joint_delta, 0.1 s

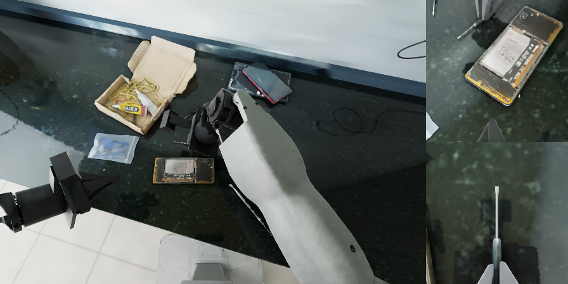R joints -3 -10 30 99 54 -38 79, 442 41 16, 6 42 -91, 99 -13 0, 4. L joints -39 39 2 -128 9 25 37, 318 194 109, 45 -65 -61, -81 -58 1, 0. Camera 240 -15 524, 38 0 -93, 2 -100 0

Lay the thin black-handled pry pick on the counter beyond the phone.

R500500500500500500500518
